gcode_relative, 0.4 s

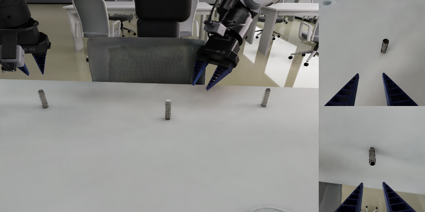R 355 -355 117, -30 -8 -95, 26 -96 0, 36. L 364 109 90, 58 -52 -63, -67 -74 -1, 44. Camera 901 3 332, -86 -2 -51, -2 100 0

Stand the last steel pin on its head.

T1 G91 G1 X-0.4 Y-0.1 Z0.2 A0.0 B0.0 C0.0 S35.9
T2 G91 G1 X4.9 Y-27.8 Z-5.2 A-6.1 B-6.8 C-1.0 S44.4
